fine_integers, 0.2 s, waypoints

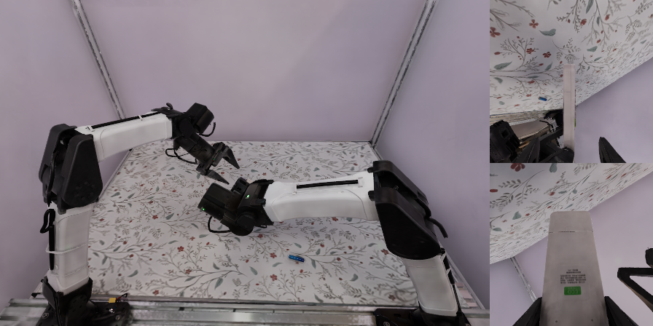R 296 -5 162, 92 -13 -36, 30 84 44, 54. L 346 62 169, -8 -69 -72, 75 -52 42, 54. Camera -175 -5 653, 76 3 -65, 3 -100 -2
29576,-529,16181,6149,18516,2344,5431,34637,6175,16896,22289,9597,-4876,5433

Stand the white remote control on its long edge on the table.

29582,-139,16870,6217,18522,2585,3036,34749,6247,17117,22244,9627,-4768,5374
